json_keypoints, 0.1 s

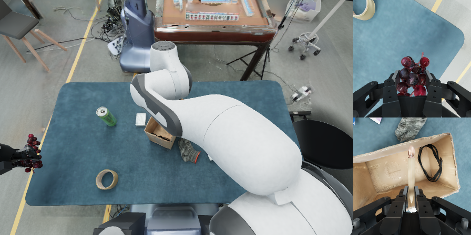R 568 45 201, -16 7 -98, -79 58 17, 9. L 319 553 221, 0 -1 -100, -53 85 0, 41. Camera 243 -27 862, 40 1 -91, 3 -100 0
{"right": {"points": [588.1, 36.4, 319.0, 580.1, 36.3, 198.3, 556.6, 53.5, 203.5]}, "left": {"points": [319.0, 553.6, 340.9, 302.7, 578.6, 220.8, 335.2, 527.2, 221.0]}}

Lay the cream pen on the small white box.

{"right": {"points": [601.4, 81.5, 333.0, 591.8, 85.3, 213.0, 575.6, 96.9, 216.4]}, "left": {"points": [319.2, 553.3, 341.1, 313.6, 561.5, 221.0, 324.8, 543.9, 221.1]}}
